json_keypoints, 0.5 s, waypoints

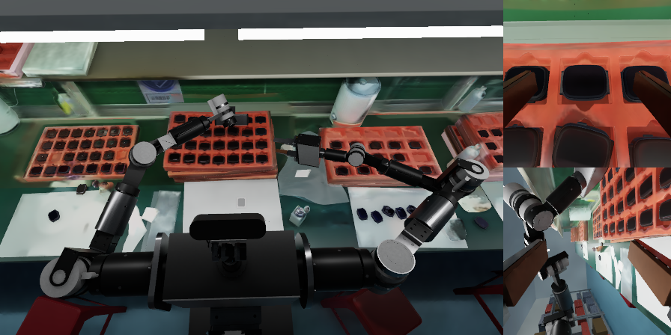R 477 -166 318, 34 92 -20, -7 -18 -98, 64. L 742 16 167, 67 -1 -74, -2 -100 0, 73. Camera -146 -42 1271, 49 -2 -87, -3 -100 1
{"right": {"points": [436.8, -276.7, 341.9, 480.2, -158.5, 359.6, 474.6, -174.1, 277.0]}, "left": {"points": [661.0, 17.0, 255.5, 741.2, -30.7, 166.8, 742.6, 62.6, 167.0]}}

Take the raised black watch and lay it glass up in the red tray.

{"right": {"points": [436.5, -276.2, 342.5, 480.1, -158.0, 360.0, 473.9, -173.6, 277.3]}, "left": {"points": [587.6, 22.8, 310.0, 668.7, -25.3, 222.3, 670.4, 68.4, 222.4]}}
